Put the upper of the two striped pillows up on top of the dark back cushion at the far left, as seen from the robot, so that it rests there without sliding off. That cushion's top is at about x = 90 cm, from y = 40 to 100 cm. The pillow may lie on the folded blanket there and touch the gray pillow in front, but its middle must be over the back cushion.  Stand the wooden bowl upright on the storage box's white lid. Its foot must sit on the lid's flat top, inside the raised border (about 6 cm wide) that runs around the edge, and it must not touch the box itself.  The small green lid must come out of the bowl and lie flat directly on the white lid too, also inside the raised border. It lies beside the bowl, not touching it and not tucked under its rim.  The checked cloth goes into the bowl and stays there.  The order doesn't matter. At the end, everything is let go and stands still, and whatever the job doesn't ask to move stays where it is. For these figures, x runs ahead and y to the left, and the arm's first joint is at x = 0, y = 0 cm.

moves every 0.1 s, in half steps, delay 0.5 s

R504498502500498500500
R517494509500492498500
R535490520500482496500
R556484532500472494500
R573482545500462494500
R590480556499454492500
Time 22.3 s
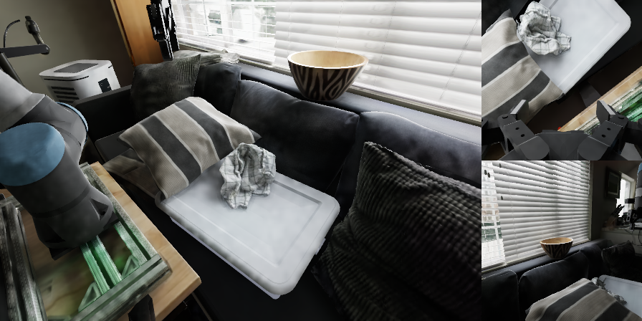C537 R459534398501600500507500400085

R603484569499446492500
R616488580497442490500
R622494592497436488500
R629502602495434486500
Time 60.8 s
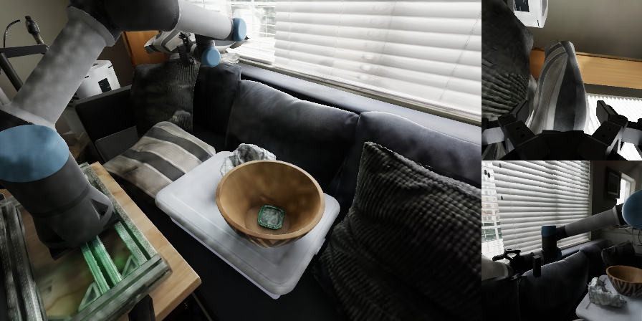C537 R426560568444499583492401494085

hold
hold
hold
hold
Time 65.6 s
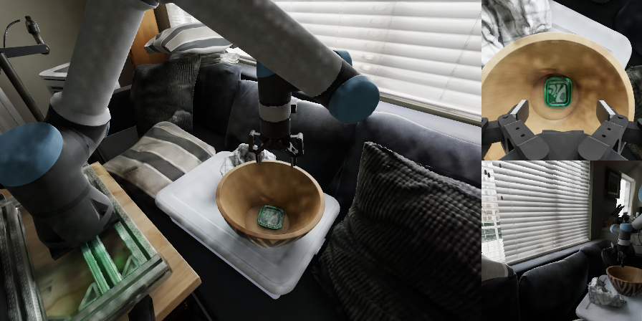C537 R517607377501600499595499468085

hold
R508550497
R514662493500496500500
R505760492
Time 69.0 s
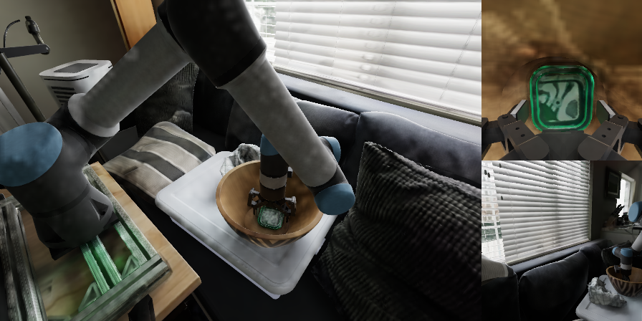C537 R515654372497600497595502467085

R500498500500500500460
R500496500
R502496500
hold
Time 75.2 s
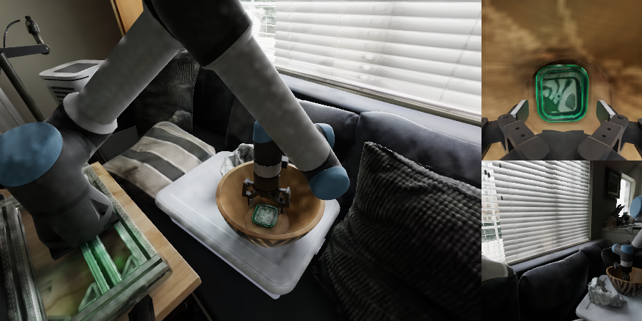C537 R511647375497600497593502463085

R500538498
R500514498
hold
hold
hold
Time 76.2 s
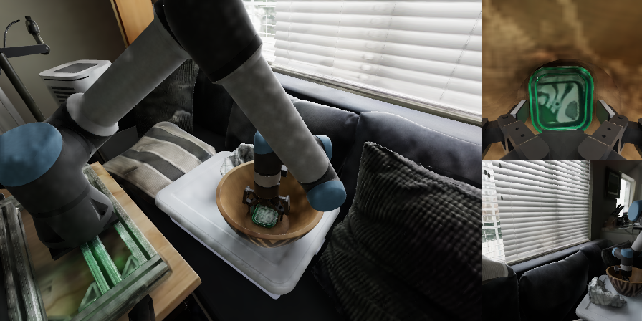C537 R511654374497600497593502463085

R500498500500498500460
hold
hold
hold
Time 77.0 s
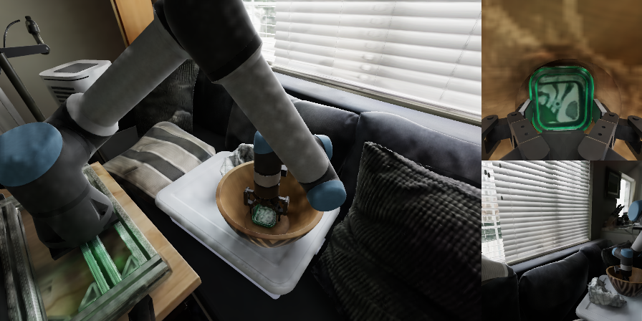C537 R511654374497600497593502463071

R502490500
hold
hold
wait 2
R496486502500502500490
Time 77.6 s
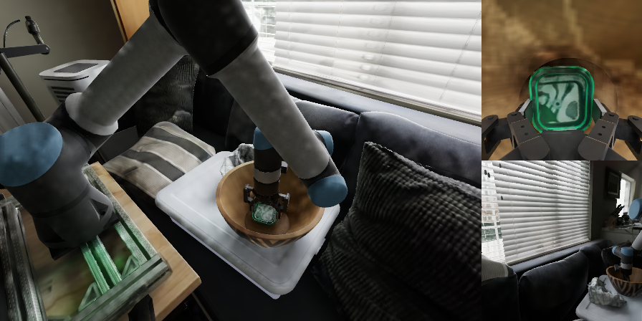C537 R511651374497600497593502463071

R484450507500508498490
R465400514500518498490
R441356520498526498490
R417328524498530500490
R395316525498534500490
R377320522500536500490
R365334517500536498490
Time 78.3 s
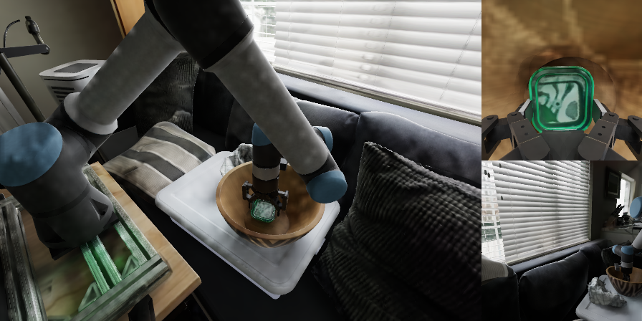C537 R508643375497600497591501459071

R363358513500534498490
R372386509498530498490
R396420505500522500490
R432452503500514500490
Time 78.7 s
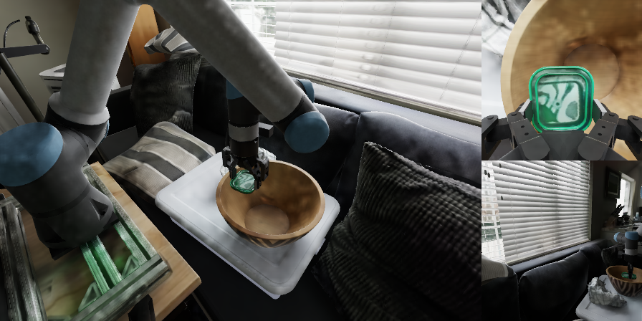C537 R491611379496600496580501441071

R470480502
R492496503
hold
hold
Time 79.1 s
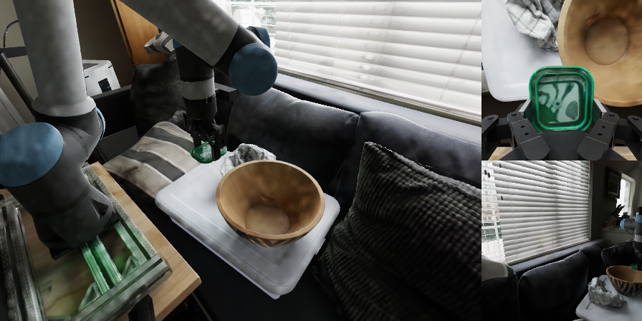C537 R470590380497600496569500427071

hold
R501514508
R506552526500496500490
R509604551500490500490
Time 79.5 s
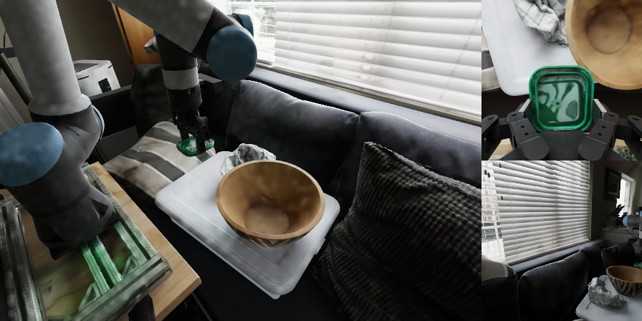C537 R464586380497600497565500424071

R503654576500486500490
R486688591500484500490
R464706595500484500490
R442706586502486502490
R430688569502486502490
R431654549500490502490
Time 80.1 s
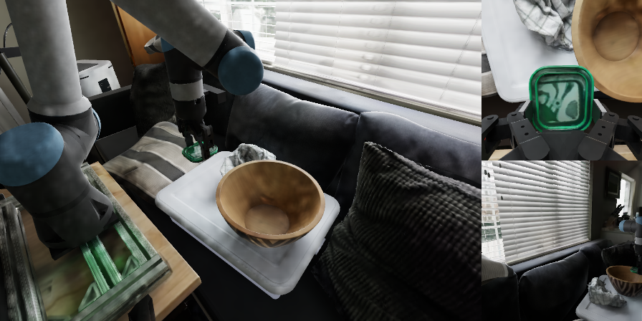C537 R465602388497600496569499428071

R450600529500492500490
R475546512
R494512502
hold
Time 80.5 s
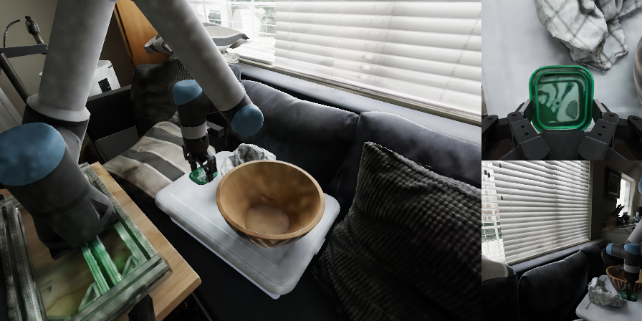C537 R457638404497600497575500434071

hold
hold
R500514500
R500538502
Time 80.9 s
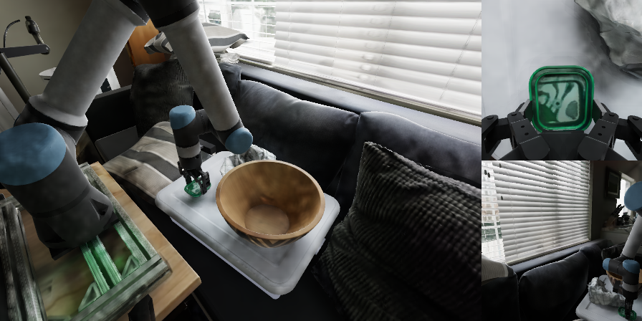C537 R450651407497600497578500437071

R500546500
R500532500
R500510500
hold
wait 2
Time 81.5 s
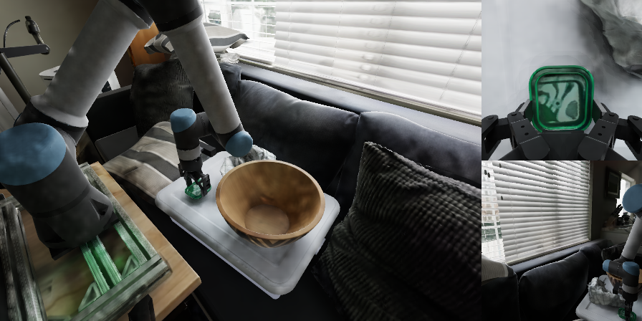C537 R450654407497600497578500437071

R500500500500500500514
R500500500500500500514
R500500500500500500514
R500500500500500500509
hold
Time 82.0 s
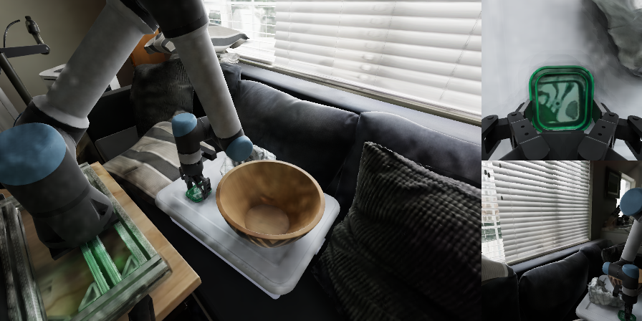C537 R450657407497600497578500437071

hold
hold
hold
hold
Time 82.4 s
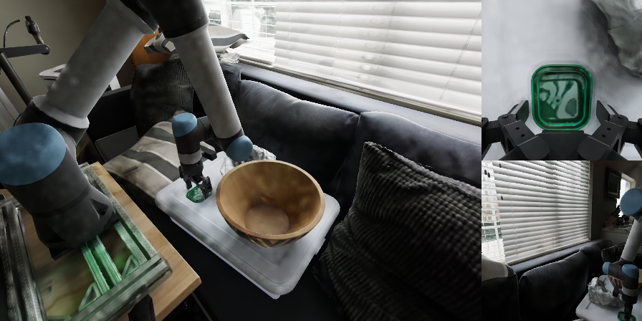C537 R450657407497600497578500437085

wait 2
R500488500
R500476500
R500466500
R500466500
R500464500
R502476502
R502488502
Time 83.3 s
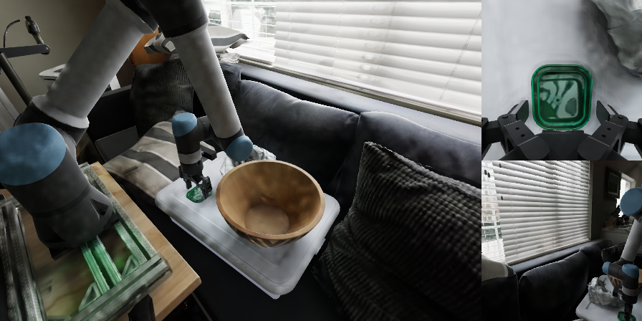C537 R450655407497600497578500437085

hold
hold
hold
R504496500498500496500
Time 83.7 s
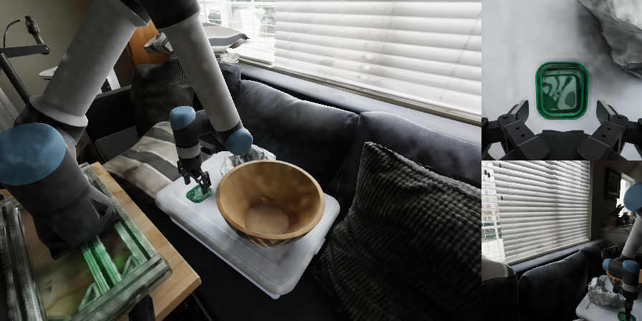C537 R450650407497600497578500437085

R520492499491498487500
R542482501484494471500
R563470508479492457500
R571454515478492447500
R572442523480496445500
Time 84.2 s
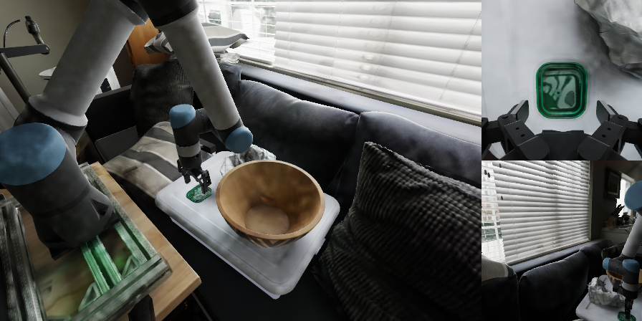C537 R451650407498600497578500437085

R564436530484498447500
R550440531489498457500
R530456524494498470500
R513478513499498486500
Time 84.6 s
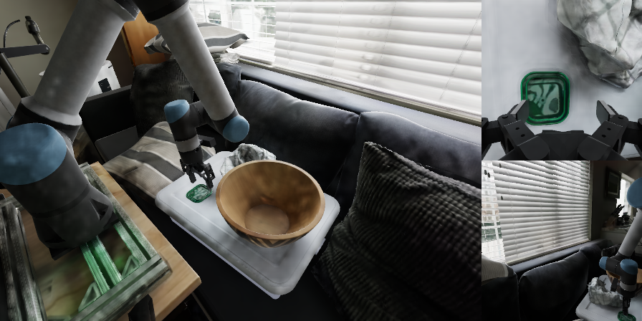C537 R460645408521597485577475441085

R504492506
R504498502
R504498502
hold
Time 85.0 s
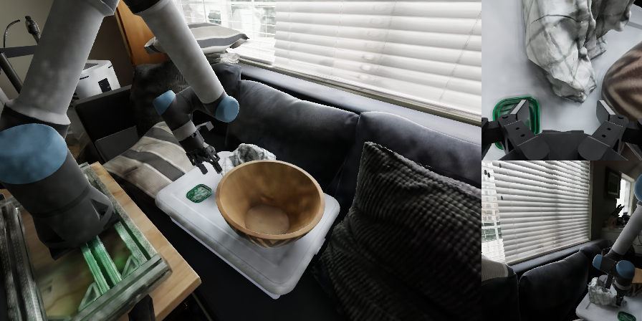C537 R468636412545587478568451445085

hold
hold
hold
R524534492
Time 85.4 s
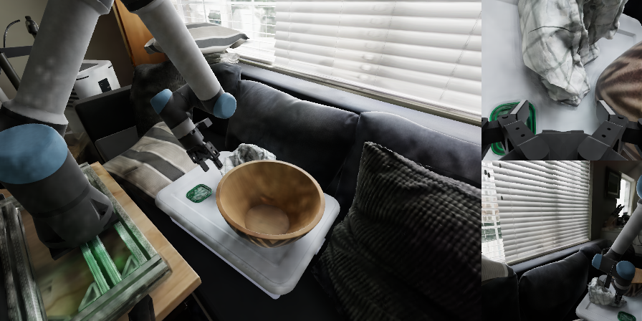C537 R470634413548585479566448446085

R562602474
R576630463500498502500
R548588471
R513528489
R498504498
R498504498
R498504498
R498504498
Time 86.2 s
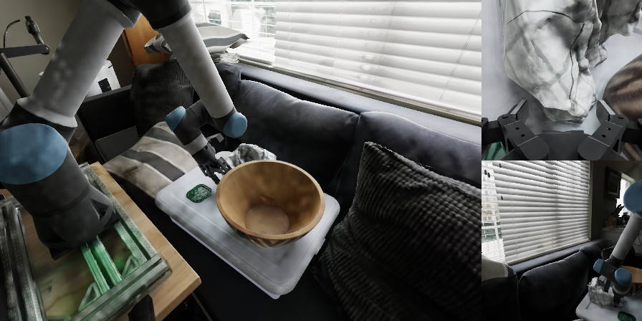C537 R480651409548585479567449446085

hold
hold
hold
hold
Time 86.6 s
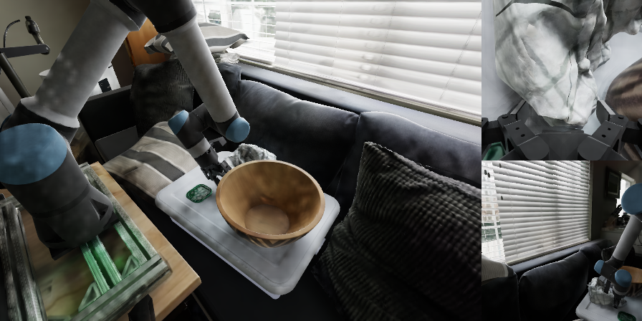C537 R480651409548585479567449446085

hold
hold
hold
hold
